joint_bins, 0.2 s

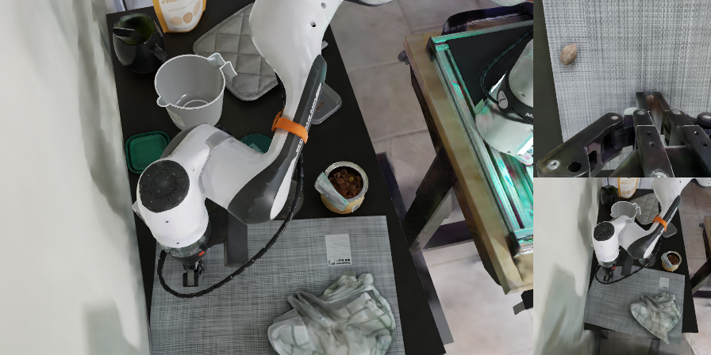R joints 147 -72 -117 -87 -69 114 55, 668 160 14, -1 1 -100, 18 98 0, 12. Camera 607 496 1039, -9 -42 -90, -98 20 0

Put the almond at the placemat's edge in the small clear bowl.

120 133 134 122 130 123 120 0
